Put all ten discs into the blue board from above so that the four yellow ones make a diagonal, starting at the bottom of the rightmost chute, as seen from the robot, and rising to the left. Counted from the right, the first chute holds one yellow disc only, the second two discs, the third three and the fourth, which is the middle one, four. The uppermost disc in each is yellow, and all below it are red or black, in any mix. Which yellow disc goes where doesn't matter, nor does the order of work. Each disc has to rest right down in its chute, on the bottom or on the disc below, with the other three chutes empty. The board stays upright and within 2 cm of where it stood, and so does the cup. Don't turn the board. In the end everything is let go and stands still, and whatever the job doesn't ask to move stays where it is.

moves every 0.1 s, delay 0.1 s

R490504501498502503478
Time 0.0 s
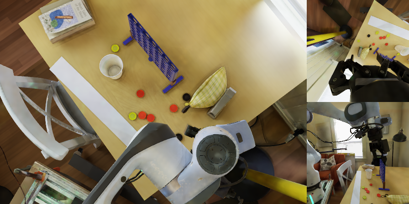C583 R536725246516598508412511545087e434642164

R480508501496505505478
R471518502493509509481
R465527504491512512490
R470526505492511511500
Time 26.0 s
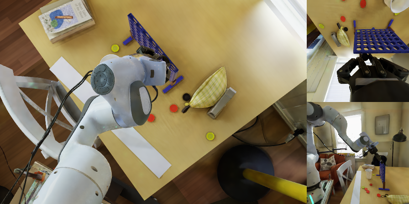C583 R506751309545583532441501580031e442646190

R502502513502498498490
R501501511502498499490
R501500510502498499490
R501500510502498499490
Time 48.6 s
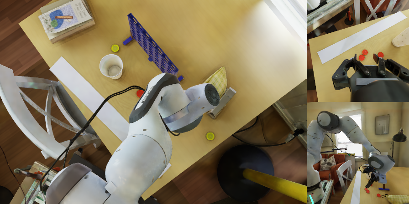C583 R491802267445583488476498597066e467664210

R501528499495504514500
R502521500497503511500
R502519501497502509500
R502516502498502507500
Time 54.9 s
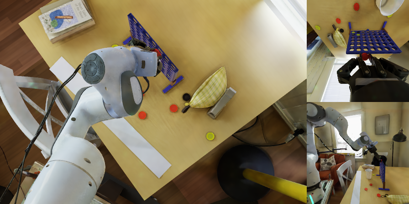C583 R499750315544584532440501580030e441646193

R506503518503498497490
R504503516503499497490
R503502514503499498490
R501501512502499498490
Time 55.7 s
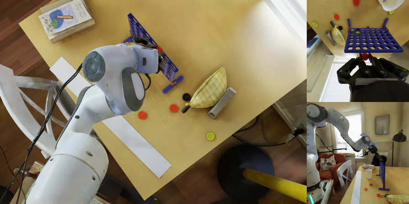C583 R501751318546582534440501580030e442647195

R500501506
R500500503
hold
hold
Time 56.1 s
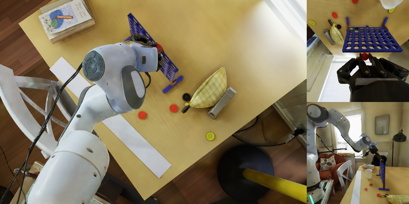C583 R501751320546582535439501579030e443648197

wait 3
R499502499
R499504498
R499505499
R499506499
R499507499
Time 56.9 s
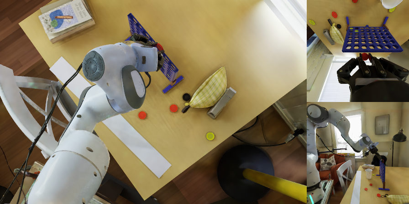C583 R501751320546581535439501579030e443648197

R499508499
R499508499
R499509499
R499507499
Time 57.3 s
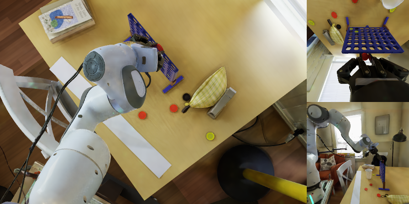C583 R501753320546581535439501579030e443648198

R499505498
R499503498
R499502498
R499502498
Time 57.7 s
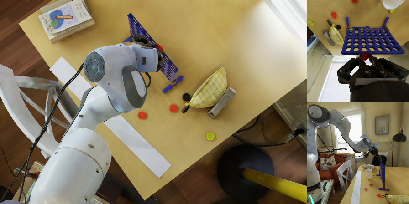C583 R501754320546581535439501579030e443649198

R499502498
R499502498
R499502498
R499502499
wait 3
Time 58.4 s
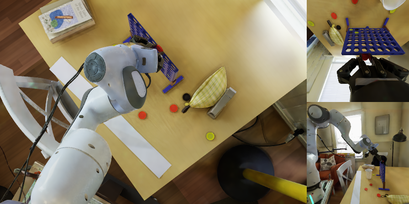C583 R501755320546582535439501579030e443649198

hold
R500500500500500501517
R500500500500500501517
R500500500500501501517
R500500500500501500509
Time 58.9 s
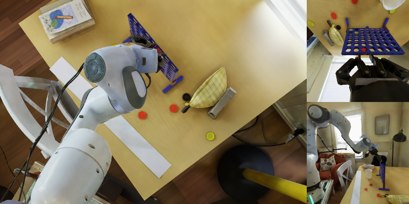C583 R501755320546582535439500579043e443649198

R495498494498502504519
R490496488497503508519
R484500476494505514519
R479503465491507518512
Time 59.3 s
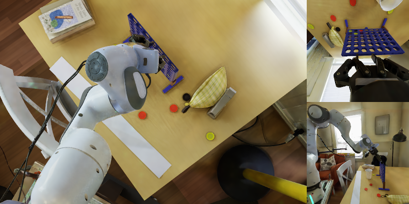C583 R500755319543584534441497581058e443648198

R478510455489507521500
R478515451489507522500
R482512460491504516500
R483516460491504517500
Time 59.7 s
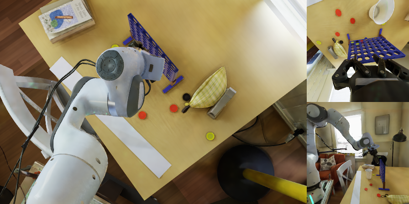C583 R496759310527593525450492586066e442647195

R482521460491505519500
R484516467492504516500
R485519466492504517500
R484522465491504519500
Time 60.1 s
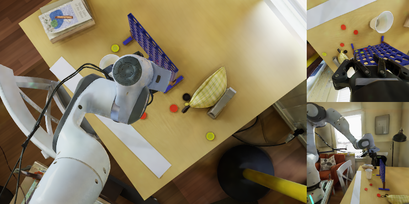C583 R493766301514598518458490590066e442647194

R484518472493503517500
R485523472493503518500
R485527472492504520500
R486523477493503517500
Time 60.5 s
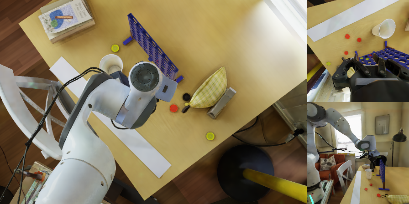C583 R490772293499599511465489593066e444647194

R487527477493504519500
R486530477493505521500
R487523483494503518500
R489526483494504520500
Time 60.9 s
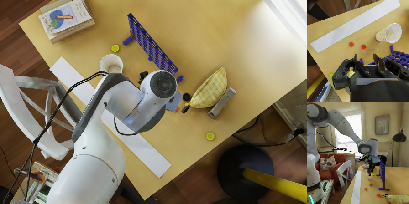C583 R488781284483598505474490596066e447649197

R489528483494504522500
R490522488495503519500
R491526488495504520500
R490529487494505522500
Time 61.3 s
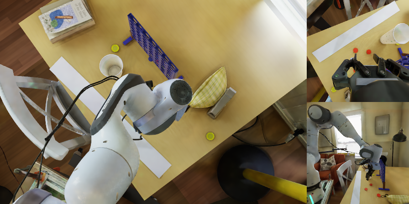C583 R486790278468595501482492598066e453652201

R490523492496504519500
R492527491496505521500
R492529492495505522500
R492523495496504520500
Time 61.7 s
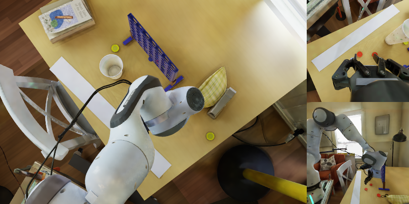C583 R485799272453588499489496599066e460658206

R493524498497504519500
R493522500498504518500
R492519502498503517500
R494512504499502514500
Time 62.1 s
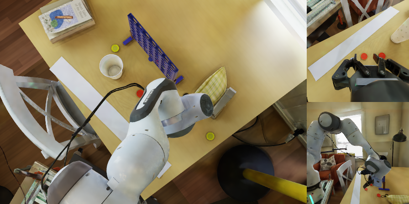C583 R484808268441581497495500600066e467665211

R494509506500502512500
R494506507501501510500
R493504507501501510500
R493503507502501509500
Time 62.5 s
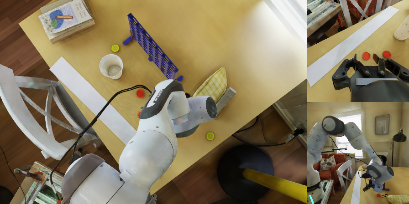C583 R484813267435576497498503600066e472670214

R494501507502501509500
R494501507502500508500
R494501507502500507500
R494501508503499506500
